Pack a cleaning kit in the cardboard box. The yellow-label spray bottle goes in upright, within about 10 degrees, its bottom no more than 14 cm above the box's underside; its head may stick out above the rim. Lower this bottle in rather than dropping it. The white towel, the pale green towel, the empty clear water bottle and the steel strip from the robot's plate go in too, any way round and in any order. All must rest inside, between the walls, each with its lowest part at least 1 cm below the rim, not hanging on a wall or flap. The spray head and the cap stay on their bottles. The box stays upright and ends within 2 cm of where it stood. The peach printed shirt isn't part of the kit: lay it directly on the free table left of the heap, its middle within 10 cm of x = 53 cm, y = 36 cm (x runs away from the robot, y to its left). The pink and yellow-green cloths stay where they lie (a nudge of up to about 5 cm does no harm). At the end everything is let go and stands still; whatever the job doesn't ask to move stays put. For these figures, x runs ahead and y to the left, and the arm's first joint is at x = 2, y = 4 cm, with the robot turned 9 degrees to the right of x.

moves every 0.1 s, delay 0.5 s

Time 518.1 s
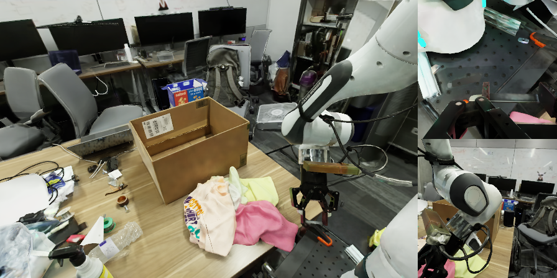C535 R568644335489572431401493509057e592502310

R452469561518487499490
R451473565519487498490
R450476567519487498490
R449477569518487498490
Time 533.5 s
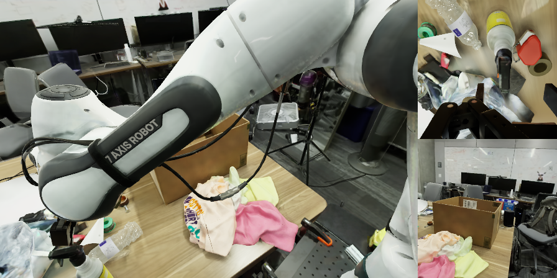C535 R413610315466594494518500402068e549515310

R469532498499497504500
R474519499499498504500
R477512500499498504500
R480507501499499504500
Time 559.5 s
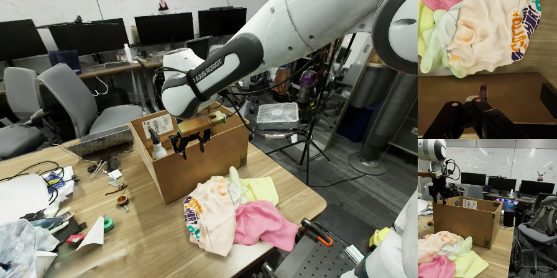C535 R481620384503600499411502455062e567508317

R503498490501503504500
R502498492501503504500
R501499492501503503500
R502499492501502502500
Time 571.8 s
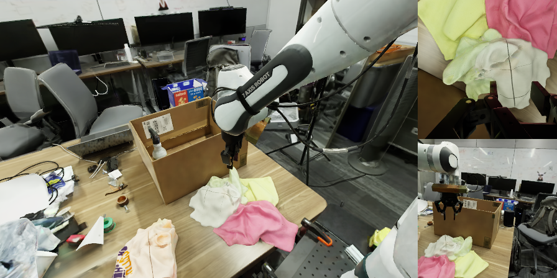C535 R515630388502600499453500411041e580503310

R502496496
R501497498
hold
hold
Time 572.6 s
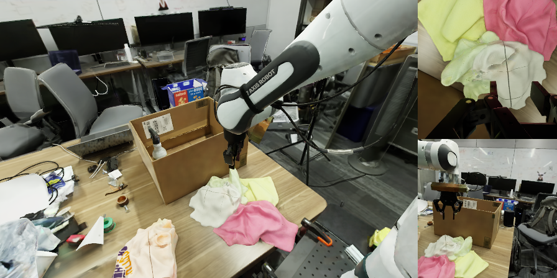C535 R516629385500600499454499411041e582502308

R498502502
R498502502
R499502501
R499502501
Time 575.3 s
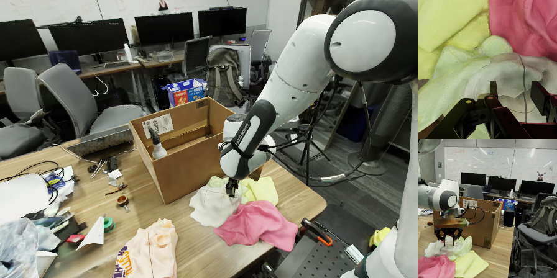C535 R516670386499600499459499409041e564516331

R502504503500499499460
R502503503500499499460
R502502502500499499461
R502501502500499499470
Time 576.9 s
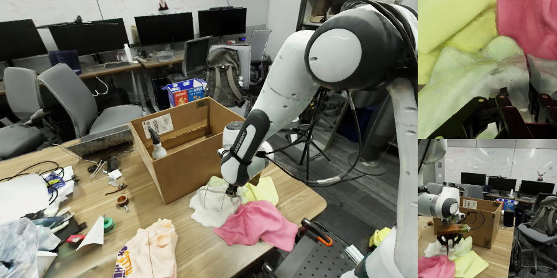C535 R516677388500600500461500408021e561520335

R484439492
R485447490
R490465490
R495480489
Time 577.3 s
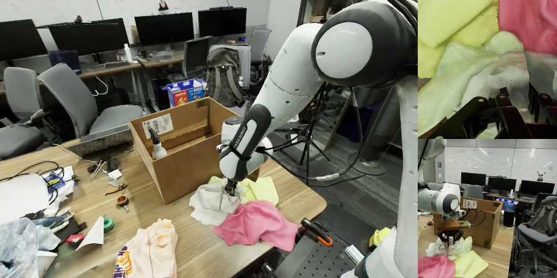C535 R515671389500600500460500408021e563517333

R498490490
R499494490
R498495490
R498495491
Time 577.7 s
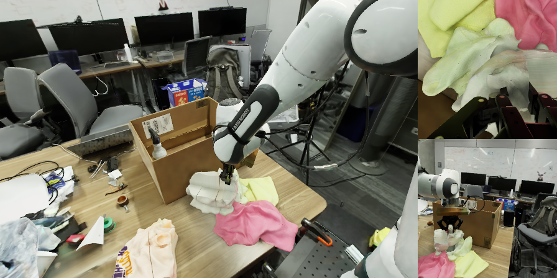C535 R511656390500600501460501408021e568511326

R498494491
R499494493
R500495495
R501497497
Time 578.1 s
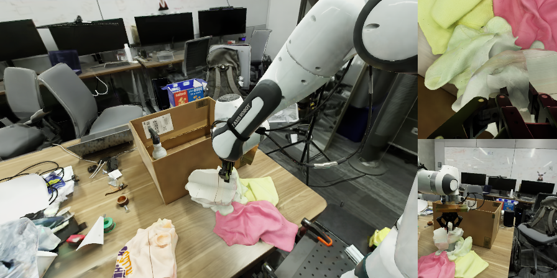C535 R510653390500600501460501408021e569510324

R501499498
hold
hold
hold
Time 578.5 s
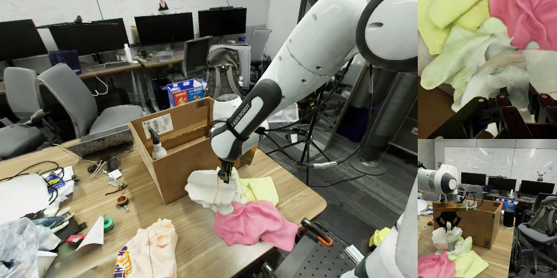C535 R510652388501600500461500408021e569510323

hold
hold
hold
R500487502500503501490
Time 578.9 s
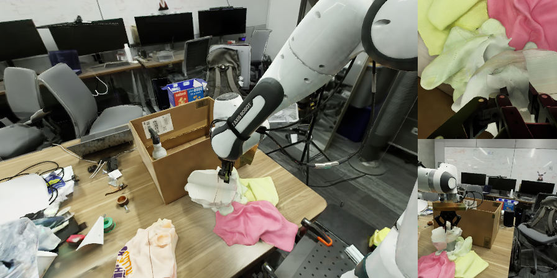C535 R510651387501600500460500408021e570509322

R501474502500506501490
R503449503500511500490
R506428504501516500490
R507411505501519500490
R508404506501521500490
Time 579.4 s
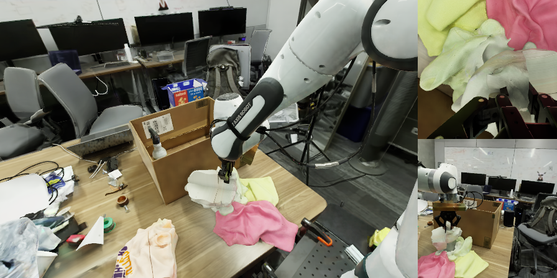C535 R510651387500600500460500409021e570509321

R509402505500522500490
R509405506500523500490
R509407507500523499490
R508409509500523499490
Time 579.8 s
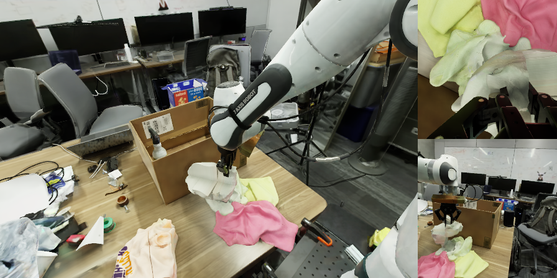C535 R510639388500600499450499413021e575506316

R506411515501523500490
R504412521501523500490
R498423540502523501490
R491433557503522503490
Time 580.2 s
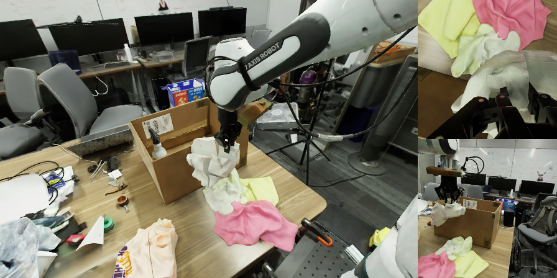C535 R512610388499600500433499425021e585501303

R482457578505519504490
R475478592506516504490
R470497600506513504490
R466508606507511504490
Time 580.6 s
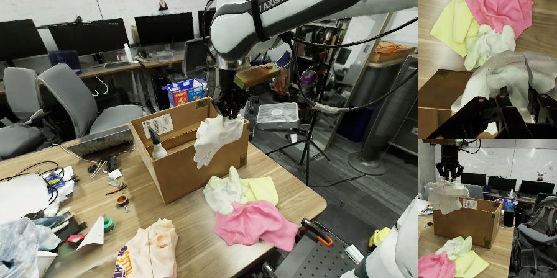C535 R513583389498600501419499441021e590500297

R463510610508510505490
R463510611509510505490
R463509610510510506490
R464509610510509506490
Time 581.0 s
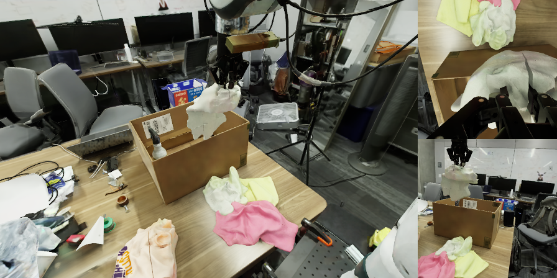C535 R509566408492599509410497457021e585502305

R465521606510509506490
R465532604509508506490
R468552594508507505490
R471567585508506505490
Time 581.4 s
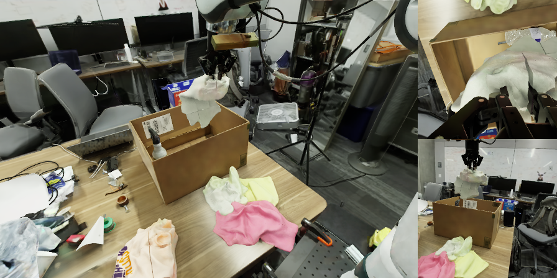C535 R500568434488598517407494465021e575508322

R476581571507504504490
R481588559506503503490
R485590550505502502490
R487590545505502502490
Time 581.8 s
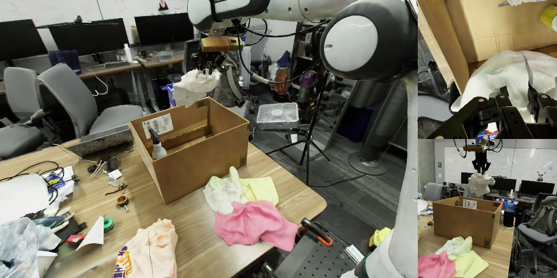C535 R492573458484595525405492470021e566520338

R490587540504502501490
R492586536504502501490
R495583529503502501490
R497580524
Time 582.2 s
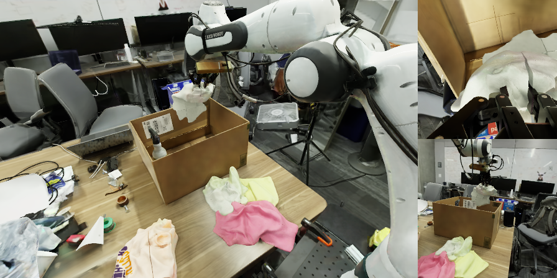C535 R486594472482594529405490472021e560534349

R502572511499501498490
R505564499495501496490
R510546484490501493490
R513532470485501491490
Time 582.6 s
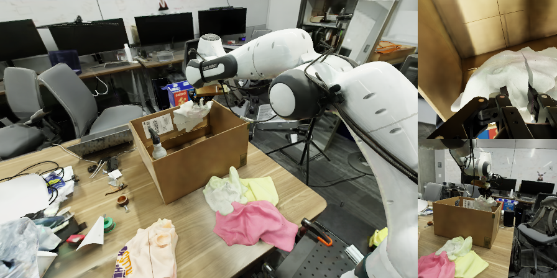C535 R483618479481593531404490472021e556547356

R515523460482501489490
R515519454481501488490
R514530461484502490490
R513541469488502492490
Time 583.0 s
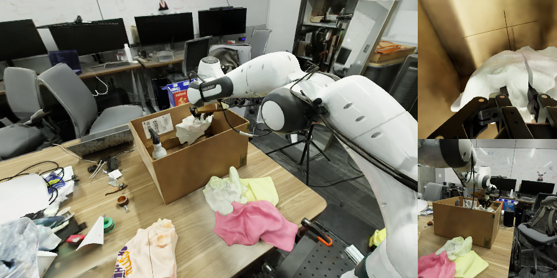C535 R483639479483595527404491473021e554556359

R511552482493502495490
R510561491496502496490
R508564496498502498490
R505563500
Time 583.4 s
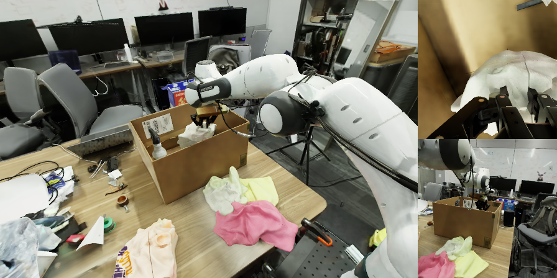C535 R486645467493599510404496473021e552558359

R503553504
R503544505
R502532506
R502524507
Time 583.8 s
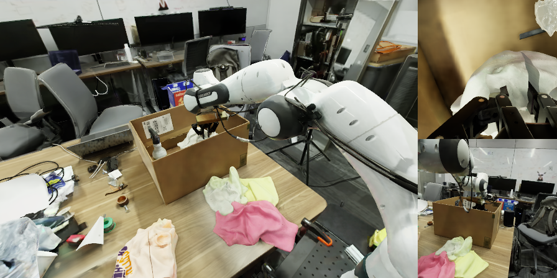C535 R488657459498600501404499473021e551562359

R501518508
R501516508
R501515508502502500518
R502515508502502500518
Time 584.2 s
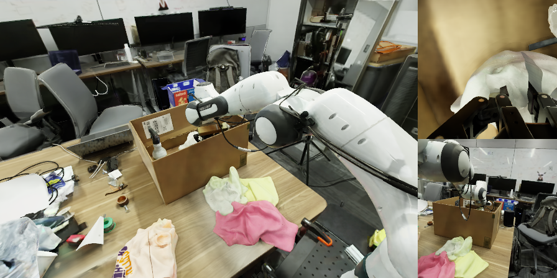C535 R489668458499600500404499473021e550566360

R502515508502502500518
R502515507502501500511
R502515507
R502515507
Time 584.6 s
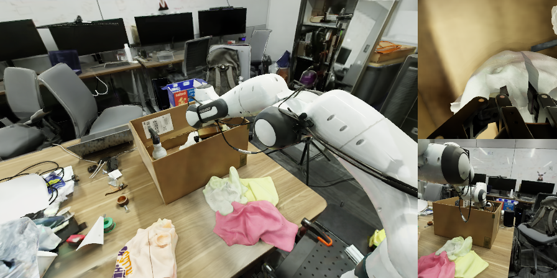C535 R489670458499600501404499473021e550568360

R502513507
R503510506
R503504505
R503500504
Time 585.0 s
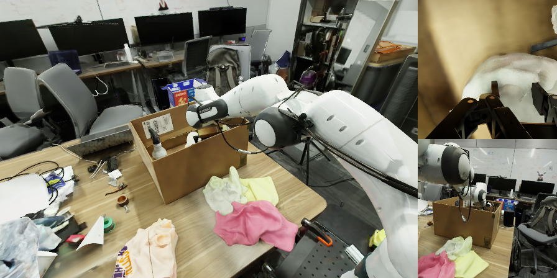C535 R488670458499600501404499474038e550568360

R502497502
R501497501
R501498499
R502499498
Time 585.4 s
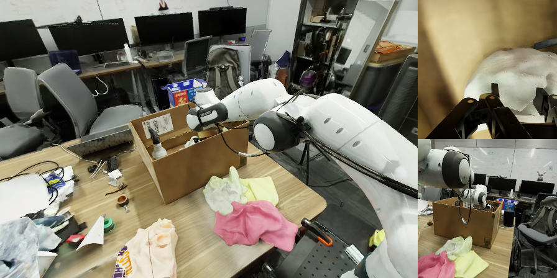C535 R488675460498600502403499474038e550571361

R502500498
R502500498
R502500497
R501500497
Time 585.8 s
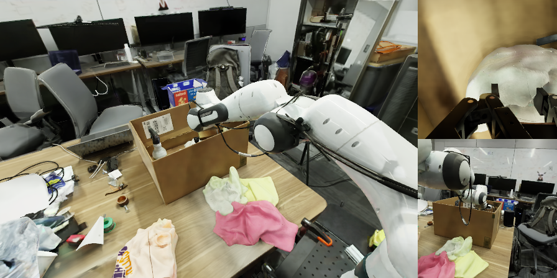C535 R488674461498600503403498475038e550572361

R501500497
R501500497
R501500497
R501500497
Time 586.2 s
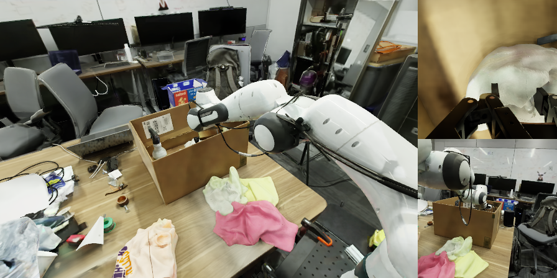C535 R489674461498600503403499474038e550572361

R501500497
R501499498
R501499499
R501498499
R501498500
R501498500
R501486500
R500473499
R500451499501500501500
R501433498
R502419496
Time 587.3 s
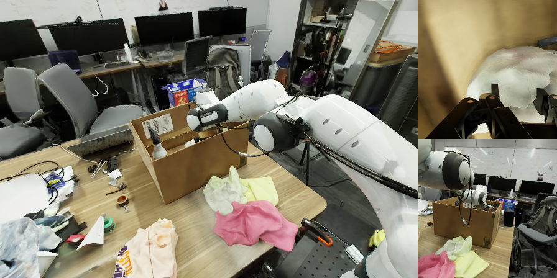C535 R489674460499600502403499474038e550571361

R503413494
R503412494500500500500
R503414494
R503417494501500501500
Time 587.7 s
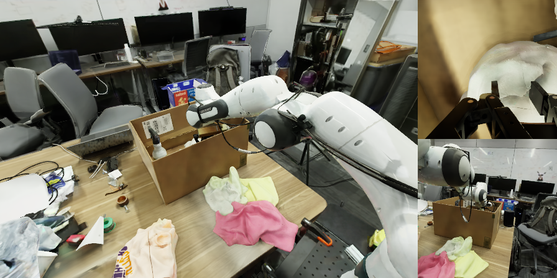C535 R488667461498600504403499474038e551568360

R503419495
R510428482501497500500
R518437469500493500500
R529460450499489499500
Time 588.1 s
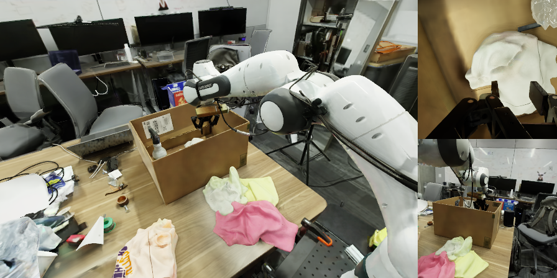C535 R488641461498600504403499475038e553554357

R539480433497485498500
R545496422497483498500
R547506415498482499500
R548521409499485499540
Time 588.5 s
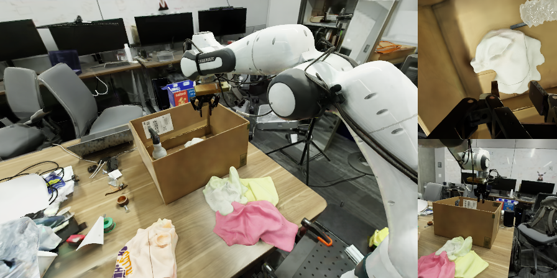C535 R490616459497600505403498475038e556542353

R549535404500488499540
R547553403503496500540
R544564404505502501534
R539572410509510503526
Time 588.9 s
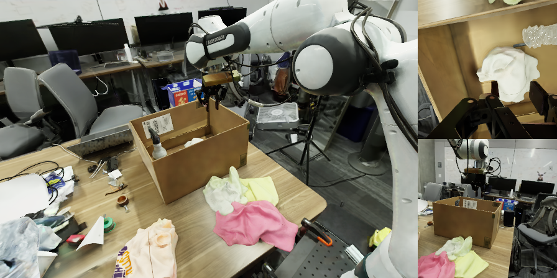C535 R499605446498600504406500465038e563524341

R534573416512515505518
R523557435513515506510
R513538452513513507500
R502514475510508506500
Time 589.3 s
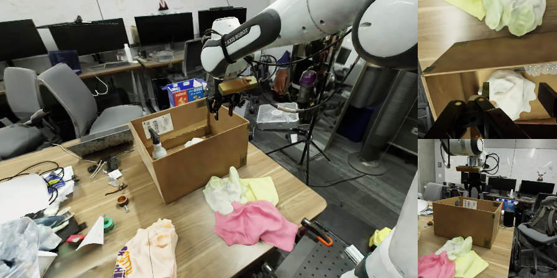C535 R511607426498600506409501459061e574509325

R495498491507504505500
R490490502505501504500
R487487508505499504500
R487489509504498503500
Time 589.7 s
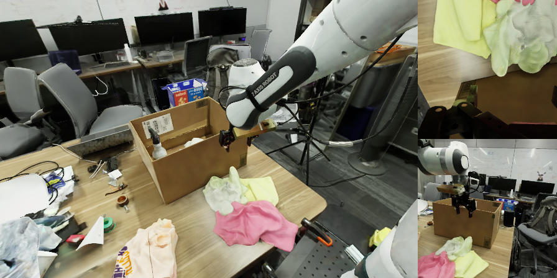C535 R522631403499599514404503473083e581503313

R487491509504498503500
R489493507503498502500
R492495506
R496497505
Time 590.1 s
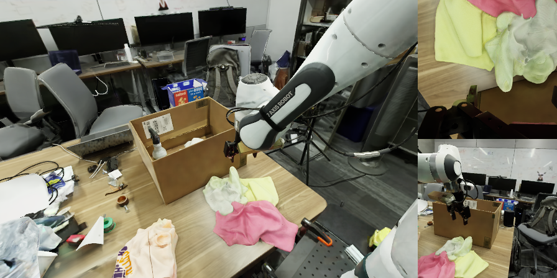C535 R525634397498598518402502479083e583502309

R499499504
R500500504
R501501503
R501502502
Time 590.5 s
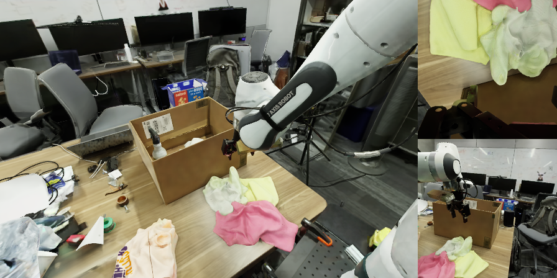C535 R523633398496598521402500478083e584502309

R501502501
R500502500
R500502500
R500502500
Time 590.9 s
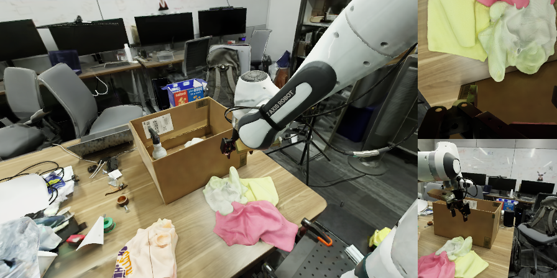C535 R522632399495598522403500477083e584502308

R500502500
hold
hold
hold
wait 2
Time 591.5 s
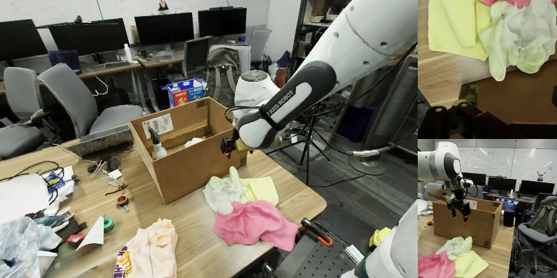C535 R522632399495598522403500478083e584502309

hold
R499513503
R498525506501499500500
R496549512502498501500
R493568517502497502500
R492580520502497502500
R492585523502497501500
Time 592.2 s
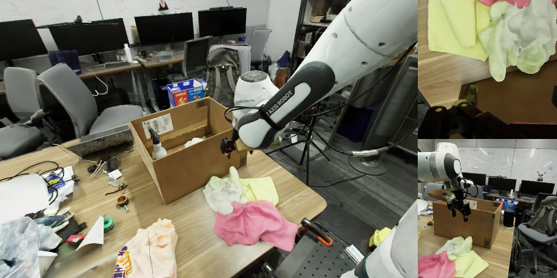C535 R522632399495598521403500478083e582503311

R492577524
R491569522
R490558520
R490550519
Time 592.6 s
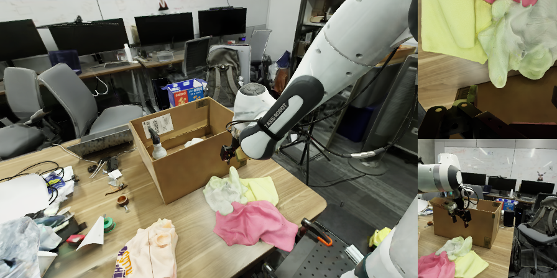C535 R521644401494597523403501474083e578506318

R491538516
R493528514
R495518511
R497511509
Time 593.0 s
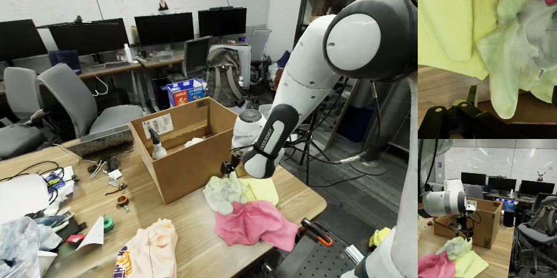C535 R521666406494597522404500472083e567517334

R498506507
R500506504
R501506503501501500460
R501506502501501500460
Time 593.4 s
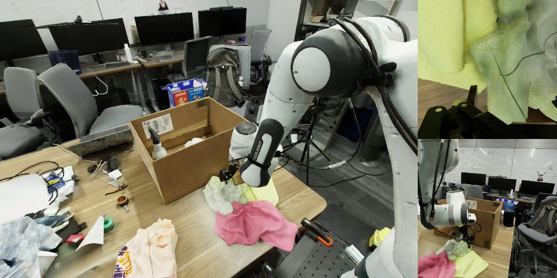C535 R519679409493597522404500472083e560526342

R502506501501501500460
R505508500500501499460
R508510499500502498460
R509511498499502498460
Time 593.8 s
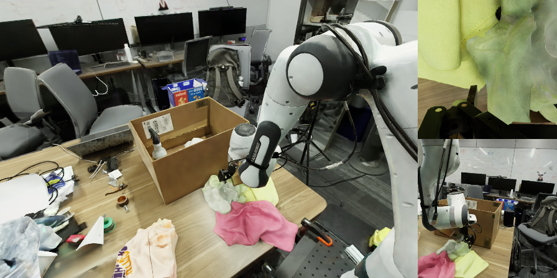C535 R518680410493597523404500471082e559528343

R510513497499502498460
R510513497499502498460
R510513497499502498460
R510513497499502498460
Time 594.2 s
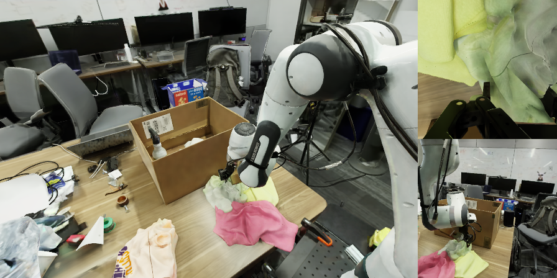C535 R515678411491596525404498471048e559527343

R510513497499502498490
R510513497499502498490
R510513497499502498490
R510513497499502498490
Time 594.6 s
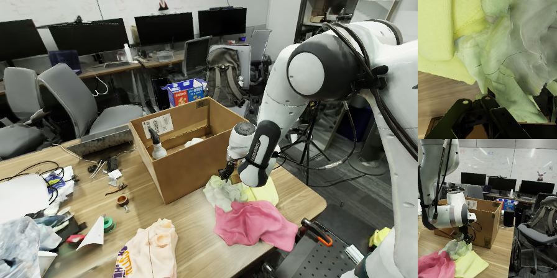C535 R515678412491596525404498471046e559527343

R510513497499502498490
R510513497499502498490
R511503495497502497490
R513493492496502497490
R516474487492502495490
R518455483489501495490
R520435480488500494460
R520420478488500495460
R520415474488500495460
R519417469487500496490
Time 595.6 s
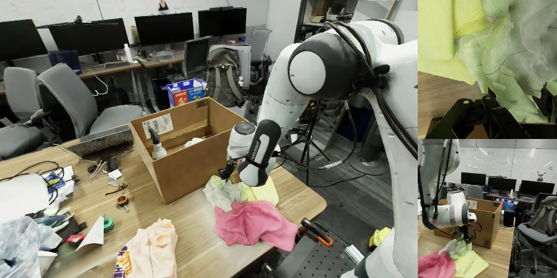C535 R516677411492597523404498472044e562525342

R517432469489499497490
R515446472491499498490
R512467478494499499490
R509484482496500499490
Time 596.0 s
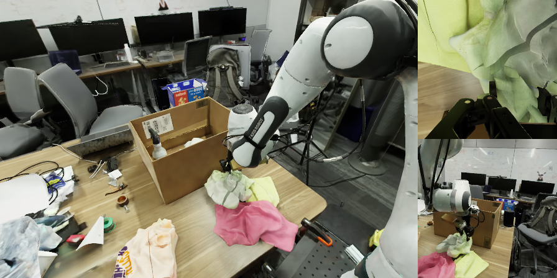C535 R519663409496599512404500473043e572518338

R507494485497500500490
R505498486
R504498488
R503497489
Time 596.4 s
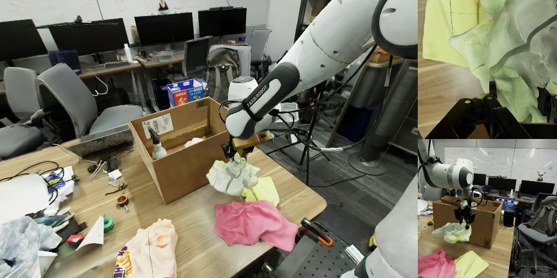C535 R522643405500600503404501472043e578509326

R503496491
R503495493
R502495496
R501497498
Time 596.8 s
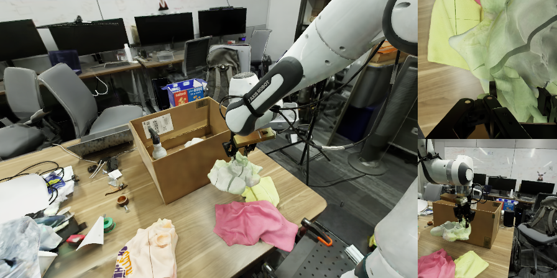C535 R523641403500600502404501472043e579507323

hold
hold
R499502501
R499502501
